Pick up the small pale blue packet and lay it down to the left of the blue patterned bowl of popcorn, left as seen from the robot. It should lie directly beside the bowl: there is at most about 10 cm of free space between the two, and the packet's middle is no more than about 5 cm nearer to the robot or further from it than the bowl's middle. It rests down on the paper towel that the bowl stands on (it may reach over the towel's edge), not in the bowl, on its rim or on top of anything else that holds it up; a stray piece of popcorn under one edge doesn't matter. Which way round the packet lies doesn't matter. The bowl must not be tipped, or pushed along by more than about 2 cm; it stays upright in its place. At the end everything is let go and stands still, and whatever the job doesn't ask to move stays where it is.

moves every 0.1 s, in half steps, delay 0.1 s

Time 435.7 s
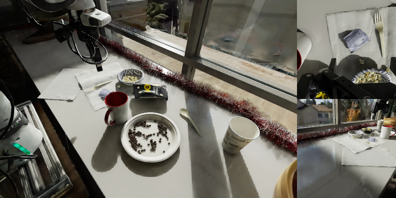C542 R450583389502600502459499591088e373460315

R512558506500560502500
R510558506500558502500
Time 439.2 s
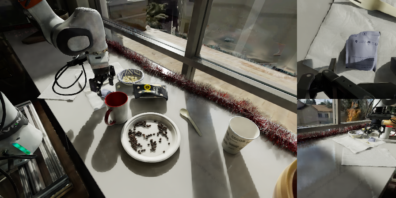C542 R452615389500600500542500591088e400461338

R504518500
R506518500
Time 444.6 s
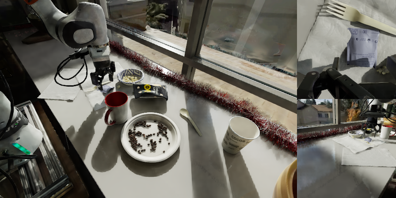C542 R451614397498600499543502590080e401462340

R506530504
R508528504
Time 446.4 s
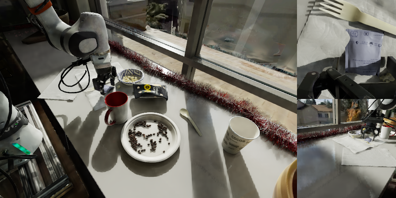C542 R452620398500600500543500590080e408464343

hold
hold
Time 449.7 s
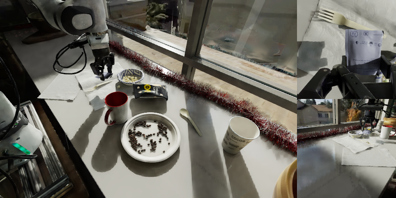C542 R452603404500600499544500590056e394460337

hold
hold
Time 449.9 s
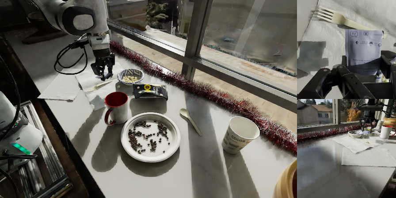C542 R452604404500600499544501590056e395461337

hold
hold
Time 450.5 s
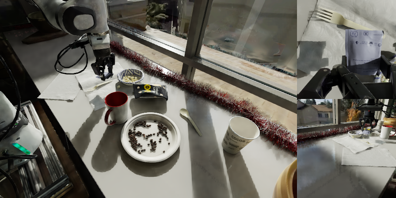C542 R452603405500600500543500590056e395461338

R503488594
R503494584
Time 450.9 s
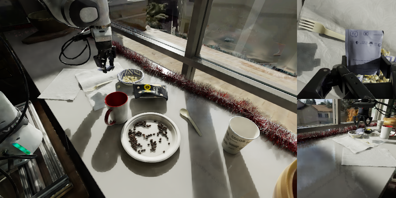C542 R452600418499600501543499591056e399462341

R507508592
R507514596
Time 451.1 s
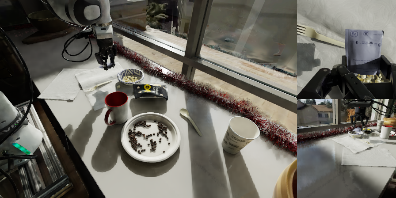C542 R452600424499600501542499591056e402463344

R507522600
R507526594
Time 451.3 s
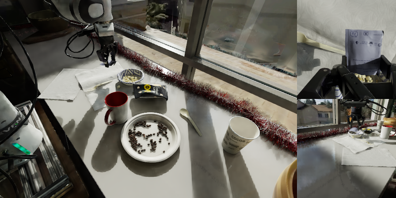C542 R452600432499600501542499591056e406465348

R507542590496504498490
R509554580496504496490
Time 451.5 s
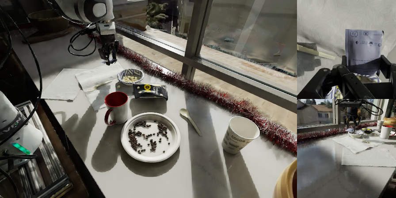C542 R452601437499600501542500591056e409467350

R511552562496504496490
R511558544496504496490
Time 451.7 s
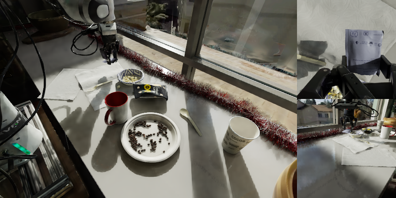C542 R452605444498600501543500590056e413470355

R512556530496504496490
R514552522498504494490
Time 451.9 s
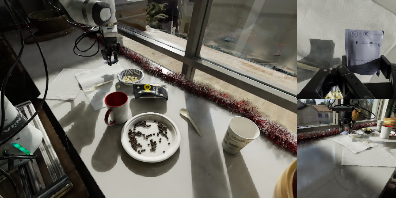C542 R452607446497600500543501590056e415472357

R512542518500502492490
R512536516500502492490
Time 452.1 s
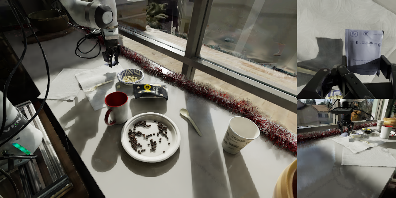C542 R452611447497600499543502590056e417474359

R510532514502502492490
R510530512502502492490
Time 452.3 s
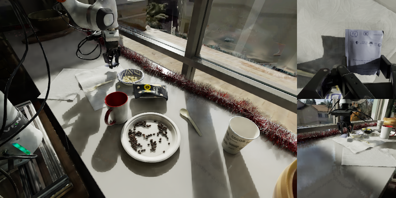C542 R452613447496600499543503590056e419476361

R510530512502502492490
R510526510502502492490
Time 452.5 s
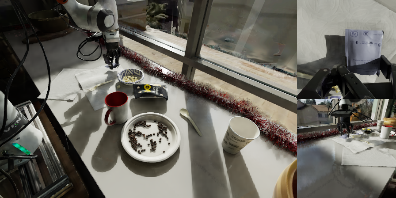C542 R452614447496600499543503590056e419476361

R510526512502502490490
R510526510502502490490
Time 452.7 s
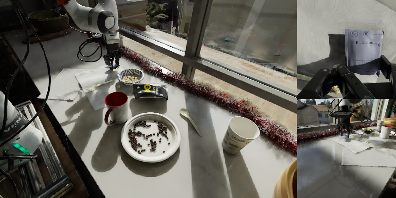C542 R452616447496600499543503590056e420477362

R508522510502502490532
R508516510502502492532
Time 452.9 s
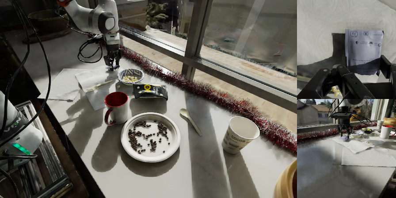C542 R452617447497600499543503590056e420478363

R508512510502502492532
R510508510502502492522
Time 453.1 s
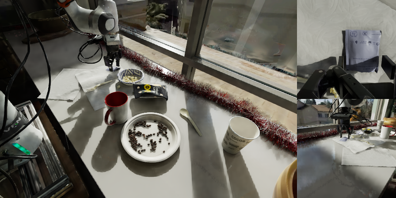C542 R452617448497600498543503590070e420478363

R508508508502502492513
R508510508502502492500
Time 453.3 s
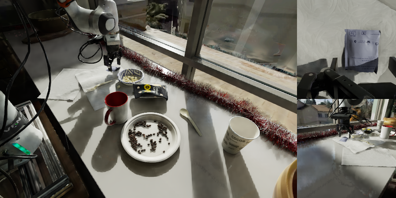C542 R453617448497600499543503590086e420478363

R504510506502502492500
R502508504
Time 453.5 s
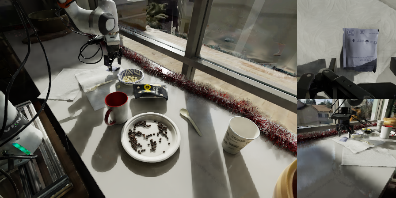C542 R453618449499600499543501590088e420478364

hold
hold
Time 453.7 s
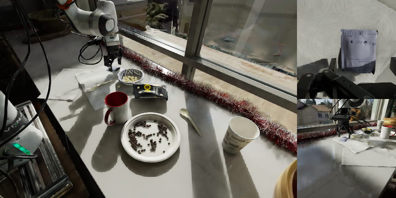C542 R453619449500600499544501590088e420479364

R502498496
R500498496
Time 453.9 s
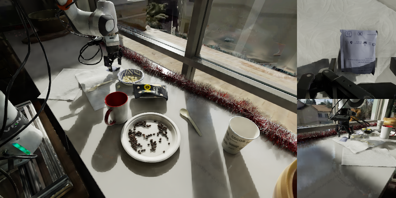C542 R453619449501600499544500590088e420479365

R500496496
R498496496
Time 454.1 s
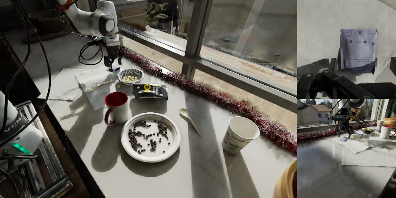C542 R453619449501600499544500590088e420479365

R498496496
R498496496
R498498496
R498498496
R498496496
R498496498
R500496498
R500496498
hold
R500450498
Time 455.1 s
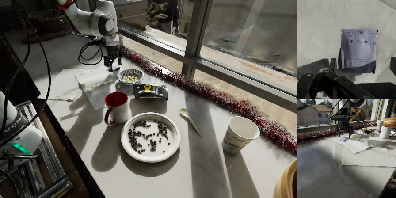C542 R453619449501600499544500590088e420478364

R500404500
R498362498
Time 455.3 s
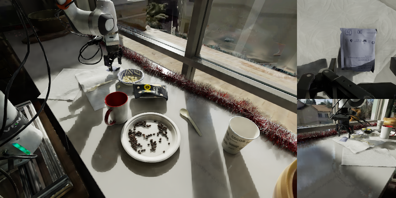C542 R454617449502600500544499590088e419477363

R492338492
R488376490496498506500
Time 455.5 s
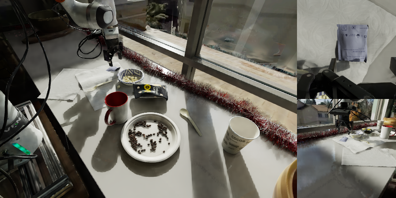C542 R455604450503600501545498589088e414473359

R486426488496498508500
R486474490496498508500
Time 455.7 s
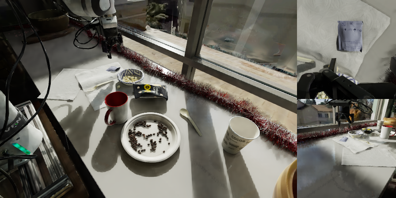C542 R455594450505600501545497589088e410469355

R486504492496496510500
R486514494496496510500
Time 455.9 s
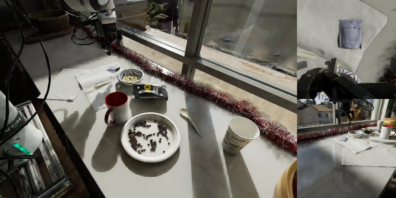C542 R455593449505600501545497589088e409469354

R488510498498496510500
R492506502498498508500
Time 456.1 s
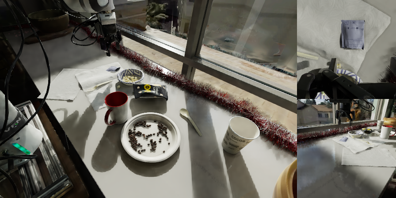C542 R454594448503600500544499590088e409469354

R496504506500498506500
R498502508
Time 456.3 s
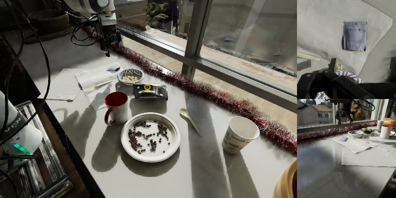C542 R453595448501600500544500590088e410469354

R500500508
R502498508
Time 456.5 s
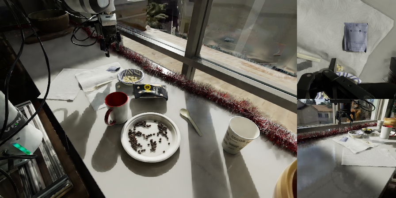C542 R453595448501600500544500590088e410469354

R504498506
R502498504
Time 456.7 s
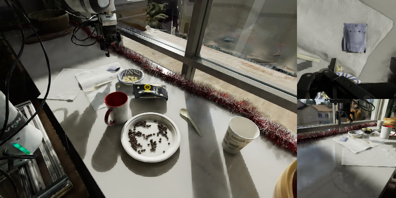C542 R453595448500600500544500590088e410469355

hold
hold
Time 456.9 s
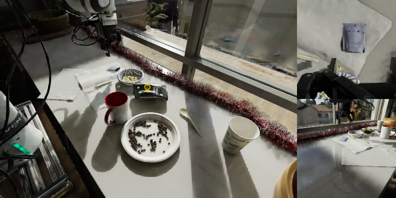C542 R453595449500600500544500590088e410469355

hold
hold
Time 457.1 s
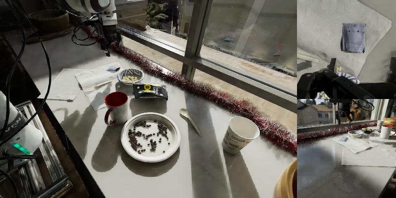C542 R453595449500600500544500590088e410469355

hold
hold
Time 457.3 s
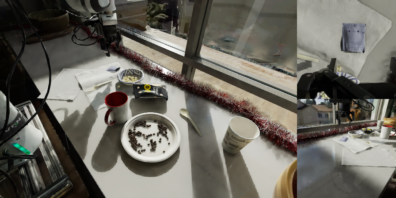C542 R453595449500600500544500590088e410469355

hold
hold
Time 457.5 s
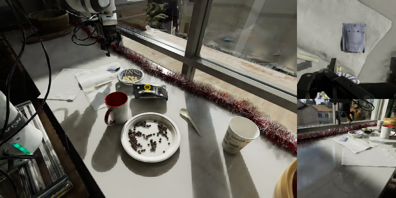C542 R453595449500600500544500590088e410469355

hold
hold
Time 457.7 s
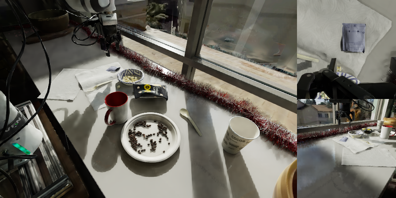C542 R453595449500600500544500590088e410469355

hold
hold
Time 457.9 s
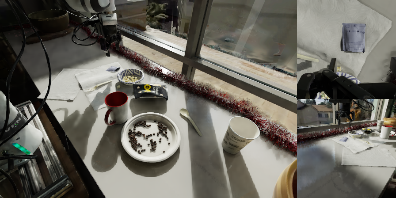C542 R453595449500600500544500590088e410469355

hold
hold
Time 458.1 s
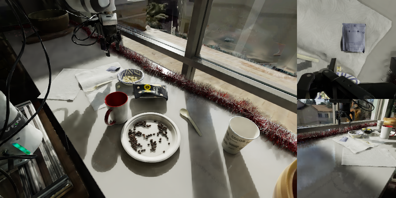C542 R453595449500600500544500590088e410469355

done
